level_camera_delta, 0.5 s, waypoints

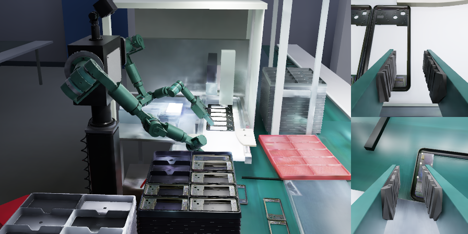R 289 945 1659, 73 68 9, 9 3 -100, 24. L 215 793 2084, 65 76 -6, -10 1 -99, 30. Camera 961, 0 34 94, 100 0 0

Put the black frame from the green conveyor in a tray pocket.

R501502500500501501494 L500500500500501500499
